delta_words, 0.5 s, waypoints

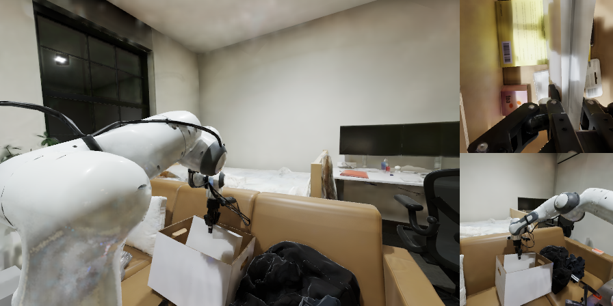R -102 479 935, -8 98 -19, -44 -21 -87, 14. Camera 721, 0 8 100, 100 1 0

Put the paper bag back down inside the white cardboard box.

R right 2 down 2 away 2 tipnear 1 tipright 1 close 14
